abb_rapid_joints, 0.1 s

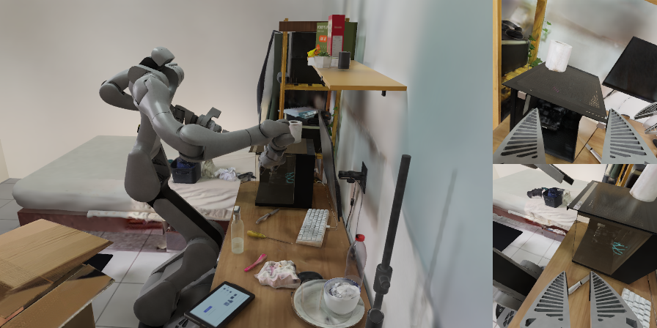R joints -19 -50 -58 -98 21 -14 75, 440 6 264, -19 68 -71, 93 35 8, 42. L joints 158 -18 -7 -165 -19 13 -16, 300 261 327, 93 1 -37, 14 -93 33, 119. Camera 522 -1544 862, -10 93 -34, 99 11 0
T_ROB_R: MoveAbsJ [-19.4,-49.7,-58.0,-98.4,20.7,-13.6,74.6], vmax, fine, tool0;
T_ROB_R: g_MoveTo 42.3;
T_ROB_L: MoveAbsJ [158.4,-18.3,-6.6,-165.4,-19.2,13.4,-15.5], vmax, fine, tool0;
T_ROB_L: g_MoveTo 119.0;

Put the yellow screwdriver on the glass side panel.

T_ROB_R: MoveAbsJ [-14.0,-47.0,-65.0,-89.3,17.8,-1.6,78.5], vmax, fine, tool0;
T_ROB_R: g_MoveTo 41.5;
